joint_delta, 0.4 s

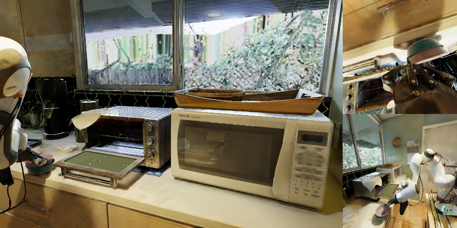R joints -41 34 78 -137 -124 129 137, 532 314 58, 79 9 -61, 7 97 24, 6. Camera 27 -604 434, 86 47 -18, 48 -88 -1

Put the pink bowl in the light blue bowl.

R520501487505496486514527
